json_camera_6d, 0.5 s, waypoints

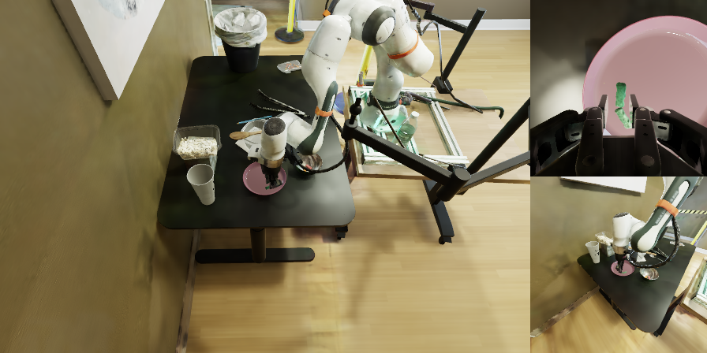R 21 30 1229, -2 56 83, -48 -73 48, 28. Camera 1037, 0 -60 -80
{"arm": {"position": [0.021, 0.030, 1.229], "rotation": [-0.879, 0.385, -0.281, -0.476, -0.735, 0.483], "gripper": 0.028}}

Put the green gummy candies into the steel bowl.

{"arm": {"position": [0.019, 0.045, 1.244], "rotation": [-0.879, 0.387, -0.280, -0.477, -0.736, 0.480], "gripper": 0.029}}
